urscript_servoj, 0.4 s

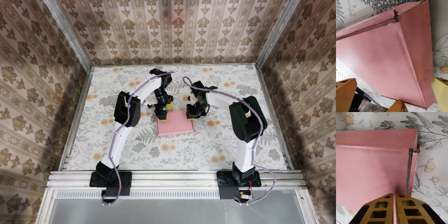R joints 26 110 73 -44 -20 19, 319 -90 42, -2 36 -93, 13 -92 -36, 0. L joints -29 143 128 -87 25 -104, 342 32 50, -39 -25 -88, 91 -26 -33, 91. Camera -169 0 946, 50 3 -86, 0 -100 -3
servoj([0.4506, 1.9259, 1.2789, -0.7640, -0.3413, 0.3301]) # right
rq_move(255) # right
servoj([-0.5138, 2.5006, 2.2262, -1.5224, 0.4293, -1.8235]) # left
rq_move(5) # left

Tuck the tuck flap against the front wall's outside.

servoj([0.4501, 1.9415, 1.2873, -0.7750, -0.3381, 0.3278]) # right
servoj([-0.5321, 2.4578, 2.1214, -1.4247, 0.3816, -1.8596]) # left
rq_move(4) # left
